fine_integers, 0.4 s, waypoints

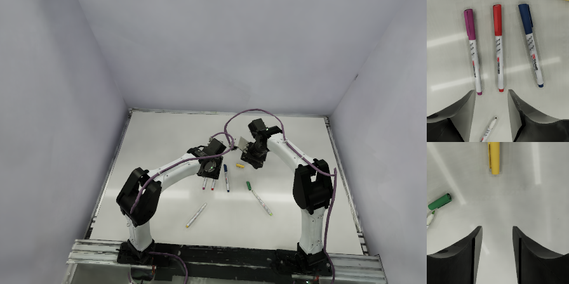R 396 -137 77, 12 22 -97, 96 -26 6, 37. L 322 67 76, 40 -11 -91, -19 -98 3, 38. Camera -118 25 978, 57 4 -82, 5 -100 -1
39562,-13729,7659,-23913,-18425,-3457,3732,32238,6654,7645,29890,-2809,6408,3825

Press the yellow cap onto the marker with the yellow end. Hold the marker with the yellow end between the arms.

42399,-5001,5013,-23890,-18559,-3312,3770,20609,9649,6461,28239,-7276,6605,3842
